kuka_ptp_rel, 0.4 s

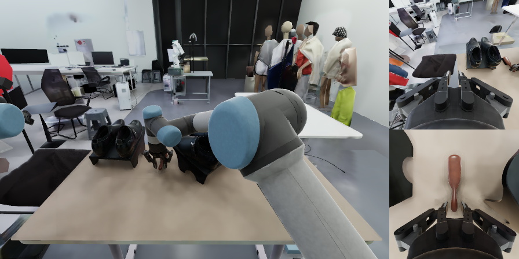R joints -144 -37 61 -120 -95 37, 595 167 38, 13 -1 -99, -1 -100 0, 35. L joints -173 -106 130 -161 -92 11, 471 596 326, 72 6 -69, -3 -99 -12, 22. Camera -120 2 583, 90 0 -45, 0 -100 0

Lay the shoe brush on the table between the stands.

R: PTP_REL {A1 0.02, A2 -1.47, A3 -0.72, A4 2.20, A5 0.00, A6 0.02}
R: GRIP(35.2)
L: GRIP(22.2)
